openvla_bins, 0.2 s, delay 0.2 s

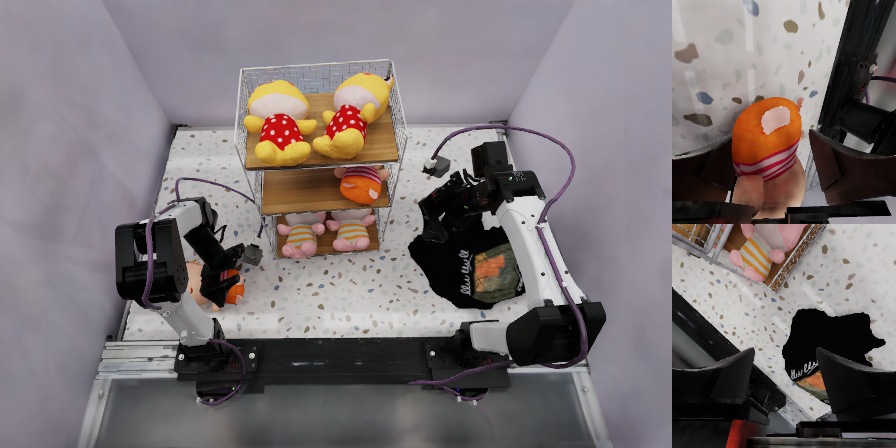R 234 -3 867, -48 13 87, 70 -54 46, 88. L -290 172 981, 38 75 54, 10 55 -83, 88. Camera 980, -1 -47 -88

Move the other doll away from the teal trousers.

128 128 128 128 128 128 254 127 125 127 129 128 127 255
